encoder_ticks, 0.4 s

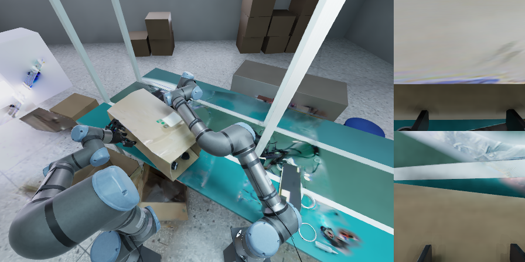R joints -62 -150 -25 -91 120 66, 768 110 198, -19 47 -86, -63 -73 -26, 88. L joints -55 -85 -124 -46 54 75, 543 326 221, 50 -37 -78, -68 -73 -9, 88. Camera -92 -45 989, 66 -3 -75, -5 -100 -1
1345,344,1758,1014,3418,2804,88,1418,1078,632,1530,2661,2897,88

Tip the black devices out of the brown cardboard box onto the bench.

1347,341,1782,965,3432,2731,88,1391,1148,564,1591,2686,2797,88
